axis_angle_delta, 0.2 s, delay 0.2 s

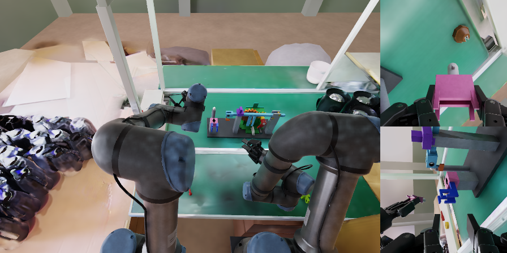R 450 -244 159, 79 56 -26, -18 -19 -97, 34. L 684 25 200, 61 12 -78, 51 70 51, 47. Camera -85 -1 914, 65 2 -76, 3 -100 -1

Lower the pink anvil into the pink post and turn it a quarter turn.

right position: 0.0 0.0 0.0; rotation: 0.48 -0.51 0.71 0.1
left position: -0.9 -5.9 -1.6; rotation: -0.71 0.07 0.70 19.2; gripper: 0.7
